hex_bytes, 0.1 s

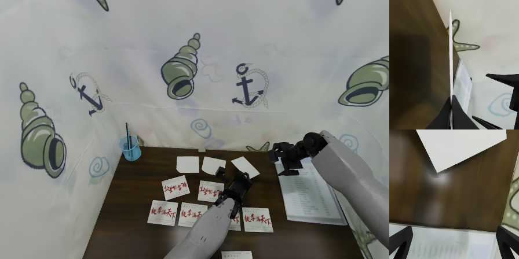R 350 714 432, -31 94 16, -12 -21 97, 90. L 215 729 386, 53 37 76, 32 -92 23, 1. Base. Camera 808, 0 75 66, 100 0 0

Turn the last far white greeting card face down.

8008008008008008000057DE7F180481C7E0794FFF800800800
